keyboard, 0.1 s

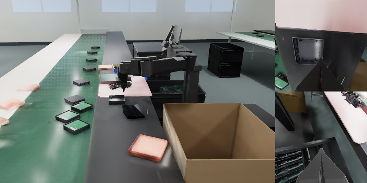R 176 656 2216, -35 65 -67, -93 -29 21, 0. L -97 570 1581, -2 99 14, 99 0 15, 0. Camera 650, 0 34 94, 100 0 0

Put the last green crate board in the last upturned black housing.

R> d7 f12 w10 q2 l3
